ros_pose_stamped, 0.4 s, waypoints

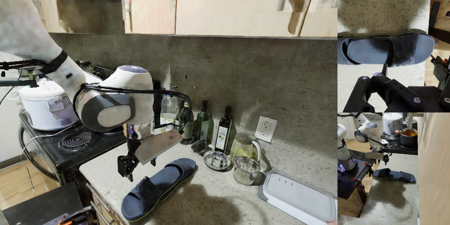R 377 8 164, 7 5 -100, -99 -11 -8, 87. Camera 178 -373 574, 57 72 -41, 79 -61 3
pose: {position: {x: 0.3772, y: 0.0083, z: 0.1640}, orientation: {x: -0.746, y: 0.665, z: -0.010, w: 0.042}}
gripper: {position: 0.0871}

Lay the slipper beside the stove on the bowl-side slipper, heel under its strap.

pose: {position: {x: 0.3780, y: 0.0087, z: 0.1661}, orientation: {x: -0.746, y: 0.665, z: -0.014, w: 0.046}}
gripper: {position: 0.0876}
